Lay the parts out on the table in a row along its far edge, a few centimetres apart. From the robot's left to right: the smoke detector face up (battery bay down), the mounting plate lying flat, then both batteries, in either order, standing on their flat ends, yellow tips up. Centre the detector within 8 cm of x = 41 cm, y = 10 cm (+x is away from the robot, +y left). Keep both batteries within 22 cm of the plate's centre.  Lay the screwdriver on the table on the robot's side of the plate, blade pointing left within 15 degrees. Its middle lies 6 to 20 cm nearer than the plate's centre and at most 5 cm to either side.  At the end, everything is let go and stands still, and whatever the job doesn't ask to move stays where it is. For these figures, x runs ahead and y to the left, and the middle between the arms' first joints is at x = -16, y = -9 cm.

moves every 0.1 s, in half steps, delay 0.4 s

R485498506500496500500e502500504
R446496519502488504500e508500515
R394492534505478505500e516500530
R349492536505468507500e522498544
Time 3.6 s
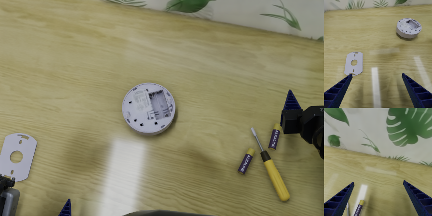C570 R567691326498556583600499503104e565659206 L451699285521562576597500474104e424632172

R320496525505460505500e525496553
R311508506502456504500e528492559
R320520483500456500500e530488561
R342534464496458497500e528486559
R373544452495462493500e525484555
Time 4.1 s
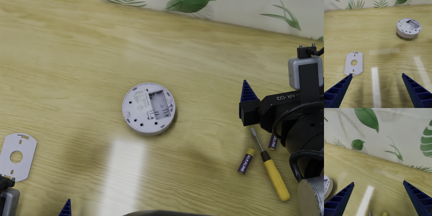C570 R543690333481553582598503521104e569659213 L451699285521562576597500474104e424632172

R407546452495470493500e522484546
R440544457495478491500e517486534
R468528474497486494500e509492521
R489512489500494498500e505496509
hold
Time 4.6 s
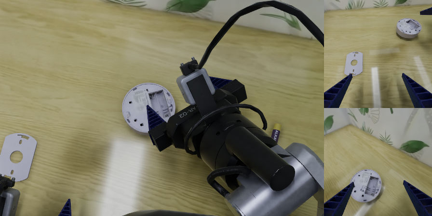C570 R503697326454555569584503554104e575656226 L451699285521562576597500474104e424632172

hold
hold
hold
R495516509
R490532515
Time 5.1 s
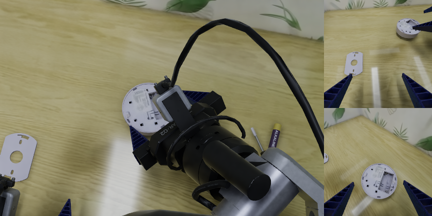C570 R497702321450558564579501561104e577654231 L451699285521562576597500474104e424632172

R486542516
R488546516
R490544513
R491542511
R493530507
R495520505
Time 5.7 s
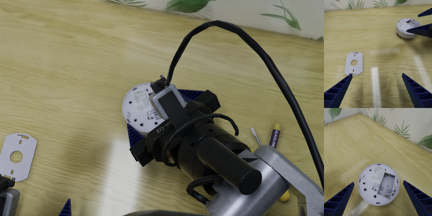C570 R495708324450558565579501561104e574655232 L451699285521562576597500474104e424632172

R496508502500500500460
R498502500500500500460
R498500498500500500460
R498500498500500500460
R498500498500500500460e505496507
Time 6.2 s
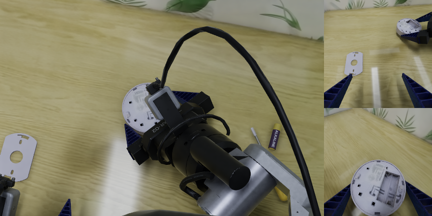C570 R494716326450558564580501561100e570655235 L451699285521562576597500474104e424632172

R500478498e513494508
R500456500
R495438505
R497438504
R498460502
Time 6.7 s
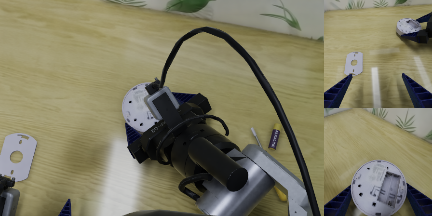C570 R494716326451558564580501560096e571655235 L451699285521562576597500474104e424632172

R498484502
hold
hold
hold
R500494502495502505490 L502498502500500498500
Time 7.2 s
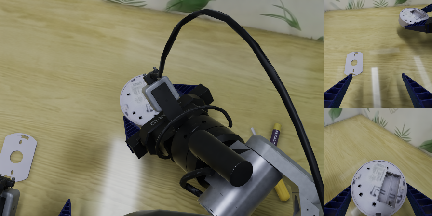C570 R493705326450558564579501561096e574654236 L451699285521562576597500474104e424632172

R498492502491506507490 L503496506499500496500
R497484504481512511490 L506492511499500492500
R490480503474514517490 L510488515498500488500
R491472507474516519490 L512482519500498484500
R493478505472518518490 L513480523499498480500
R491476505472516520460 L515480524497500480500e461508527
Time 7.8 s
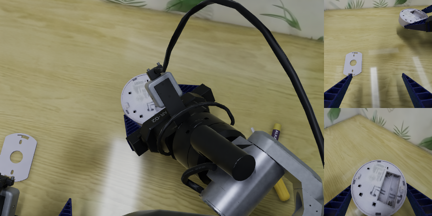C570 R493705326450561562581507558096e574653237 L451699286522562576597497474104e423632173

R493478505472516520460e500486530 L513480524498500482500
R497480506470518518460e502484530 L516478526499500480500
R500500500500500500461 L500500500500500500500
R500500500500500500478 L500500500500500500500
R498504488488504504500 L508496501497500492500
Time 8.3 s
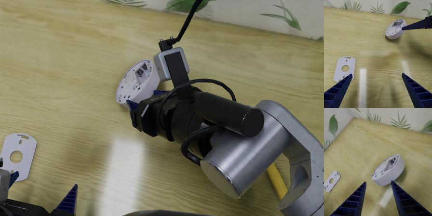C570 R491699326447567553585535540046e571652242 L455695291531559575595480476104e417634177

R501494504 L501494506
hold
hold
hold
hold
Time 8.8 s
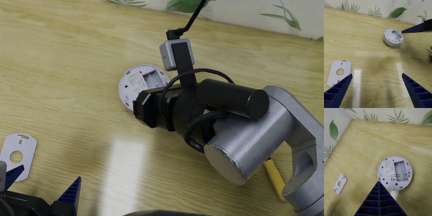C570 R490698326446569549584543532000e572650245 L457694292535558574594475476104e413635180

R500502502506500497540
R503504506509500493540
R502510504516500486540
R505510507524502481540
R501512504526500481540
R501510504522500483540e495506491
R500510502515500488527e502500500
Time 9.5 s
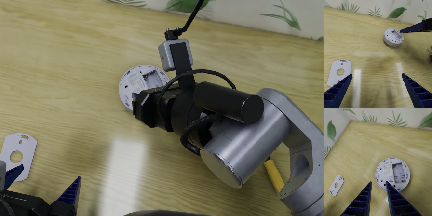C570 R491698328450568554587537534037e571651245 L457693292535558574594475476104e413635180

R502508504514500486513
R505508507518502484500
R502512502515500488500
R502512500511500491500e500500498
R504510501509502491500e501498504
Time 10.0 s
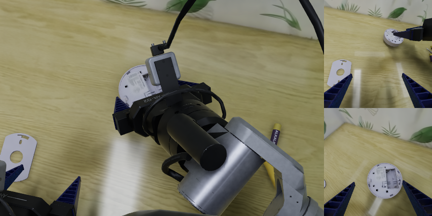C570 R493700331461563567591515538101e569653242 L457693292535558574594475476104e413634180

R500504500505500493500
hold
hold
hold
hold
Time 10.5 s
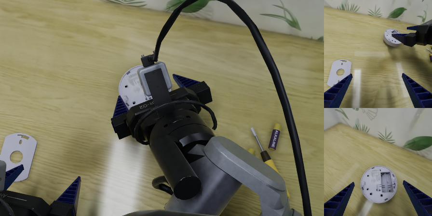C570 R494702332468558575593501538103e567654240 L457693292535558574594475476104e413634180

R497518506
R495534511
R496546513
R494548515
R496546515e488492520
R498542512e491492521
R499530510
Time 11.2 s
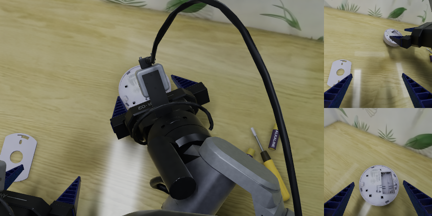C570 R493706333469558575593501538103e565654241 L457693292535558574594475476104e413634180

R499522504
R498510502500500500460
R500504500500500500460
R500500500500500500460
R500500500500500500460e507496507
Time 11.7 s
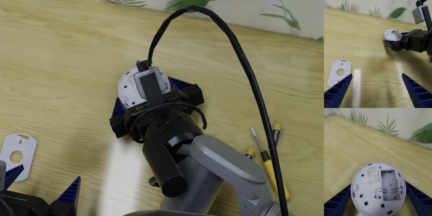C570 R491716336469558575593501538103e561653244 L457693292535558574594475476104e413634180

R500500500500500500460
R502478502
R502456502
R496440502
R496438501
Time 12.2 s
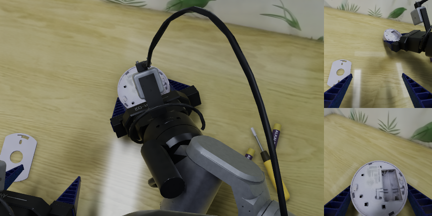C570 R491716337469558575593501538096e561653245 L457693292535558574594475476104e413634180

R496462501
R496486502e510492513
Re507492509
hold
hold
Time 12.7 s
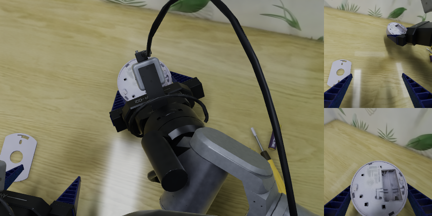C570 R491706336469558575593500538096e565651246 L457693292535558574594475476104e413634180

hold
hold
hold
hold
R500496498495502505490 L502498502
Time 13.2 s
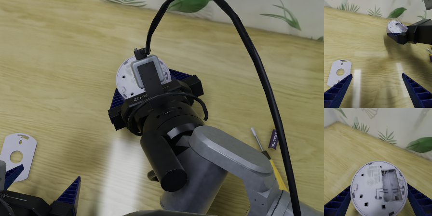C570 R491705337469558575592501538096e566650248 L457693292535558574594475476104e413634180

R498494498491502509490 L502498504500498498500
R496482501484506516490 L505494507501498496500
R494478499477508521490 L507494509501500494500
R494472501475508523490 L507492511501500492500
R494474501475510525490 L506490513499498492500
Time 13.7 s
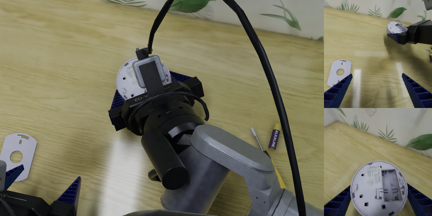C570 R491706336468560574593504537096e566650249 L457693293535558574594474476104e413635180

R494474501475510525490 L510488515499498490500
R494476499475510523490e516476526 L514484518500498488500
R496476501475510523490e515476524 L513484521500498488500
R496478501475510523490 L513484521500500488500
R498478502473510524490 L512484519500500488500
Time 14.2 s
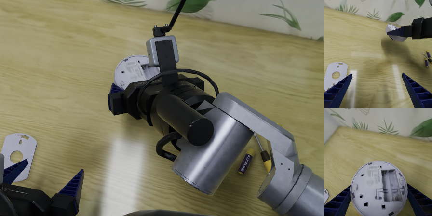C570 R490701335460568561592530526096e569646253 L459691295538555574592468477104e412636182

R498478500473510524490 L512484519500498486500
R498478502475512523490 L513484521500498486500
R498480500473510524490 L511484521500498488500
R496480501473510524490 L513484521500498488500
R498478502473512524490 L513484521500498488500
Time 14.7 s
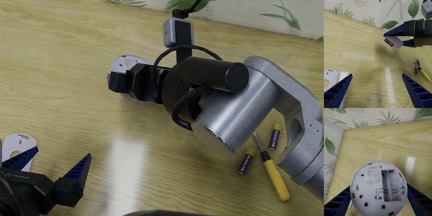C570 R488696333449572547583555507096e572642257 L463686300544550575587457478104e410638187

R496480499473510526490 L513484523500498486500
R494480499473510526490 L513484523500498486500
R496480499473510524490 L513484521500498488500
R494478499473510524490 L513484521500498488500
R494480499473512524490 L513484521500498486500
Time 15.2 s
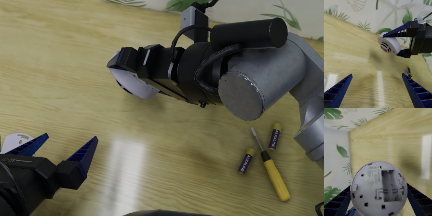C570 R487690332437570534568571483096e572640259 L467682305548544576582446480104e409641191

R494480499473510524490 L513484521500498486500
R496480497471510526490 L513484521500498486500
R496480499471510526490 L513484523500498486500
R496480499473510524490 L513484523498498486500
R496480499473512524490e500498502 L515484520498498486500
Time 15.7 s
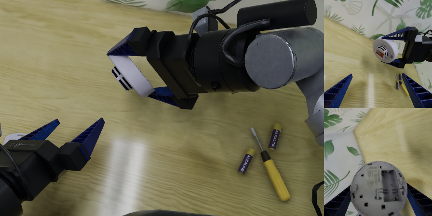C570 R485685331425561524549576458096e570640260 L470677310552538576574436481104e409644195

R494480497471512526490e500498502 L512484519500498488500
R498486496473510524490 L512486519500498488500
R496482497471510524490 L512488517500498488500
R494480497471510524490 L512490515501500490500
R496486497476508519490 L509494511499500494500
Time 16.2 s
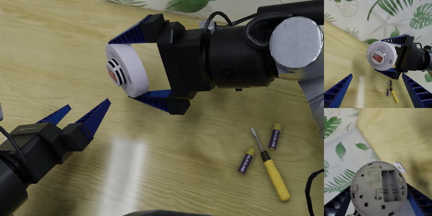C570 R484679331413547517526571435096e568640260 L474673315556532577566427482104e410647200

R498490496482506516490 L505496507499500496500
R498492496484506514490 L505496505
R498494498487506512490 L502498504500500498500
R498492498489504509490 L502498504
R498492496487504510490e508498499 L503498506499498496500
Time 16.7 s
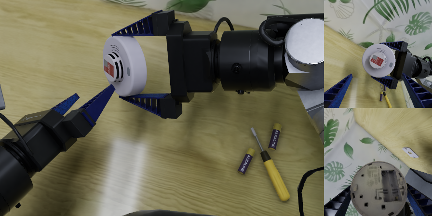C570 R483674330407533514508558419096e567641260 L476670318557527577560422483104e411649203

R498496498493502507490e508498501
R500506498
hold
hold
hold
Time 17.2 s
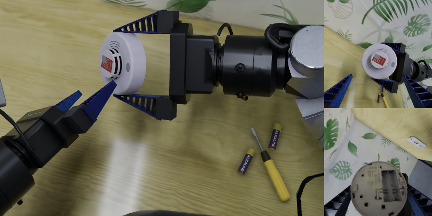C570 R482672330404525515499548413096e567642259 L477669319558526577558421483104e411649204

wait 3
L511504511
L523506521
L530506528
L526508529
L521506521
L516506518
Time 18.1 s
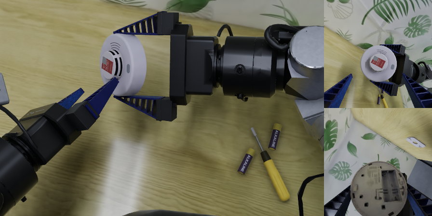C570 R482672329404525515499548412096e567642260 L479669321557525578558420483104e413651205

L514506516
L510506515
L509506511
L507504507
L505504505e491498511
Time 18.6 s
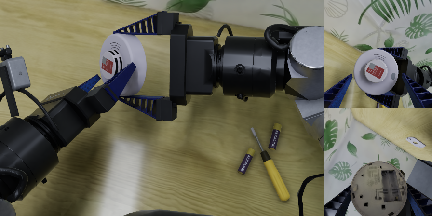C570 R482672329404525515499548412097e567642260 L484671327557525578558420483104e419655211

L505504507e490498513
L505504507
L505504507
L505504505
L502502504500500500460
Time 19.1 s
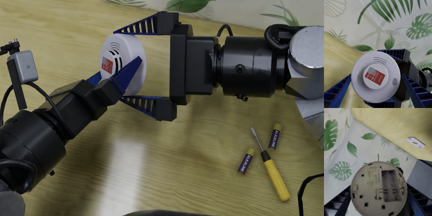C570 R482672329404525515499548412097e567642260 L486672330558525578558420483104e420656215

L500500500500500500460
L502498500500502500460
L502498500500502500460
L502498500500500500460
hold
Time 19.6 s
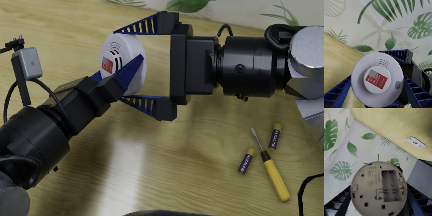C570 R482672330404525515499548412097e567642260 L487673331557526578558420483097e420657216

hold
hold
hold
R500500500500500500514
R500500500500500500507
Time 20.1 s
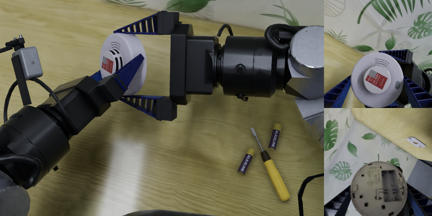C570 R482672330404525515499548412097e567641260 L487673331557526578558420483097e420657217

R500500500500500500506
L496502501
hold
hold
R510502501 L494500499
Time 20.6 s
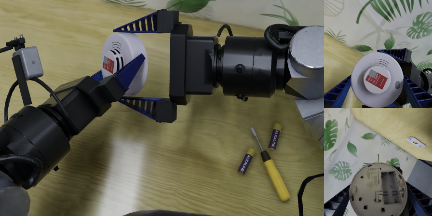C570 R482672329404525515499548412102e567641260 L487672331558525577558420483097e420657216

R518502502 L490496497
R535506504 L483492496
R547510504502500498500 L479490497500500502490
R549514508507496491500 L475506509498502512490
R543512508512490484500 L475522521495502521490
R537510507516486480500 L472536536492502529490
R535512508517486478500 L473548544490502534490
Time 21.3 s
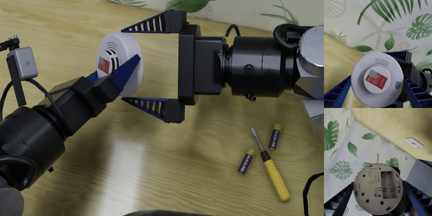C570 R486673329404525514500549413102e568641260 L485671330558526578558420483097e419656217

R523508505512490484500 L482530533495502523490
R521508505512490484500 L484530530493502521490
R529514504518486480500 L479546539490502532490
R523508505512490484500 L486530532495502523490
R523508505512490484500 L488532530493502521490
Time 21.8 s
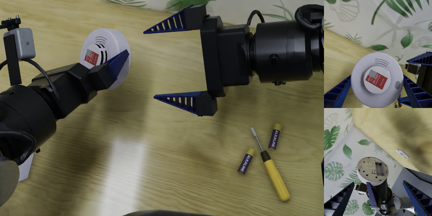C570 R496675331408538509516558420102e571634265 L479679337552543574574434487097e417656226

R529512504518486480500 L477548539490504532490
R523506505512492484500 L486530530495504521490
R521508503512490484500 L484532530493502523490
R529512504518486480500 L479548537490502532490
R523506505512490486500 L486530532495502521490
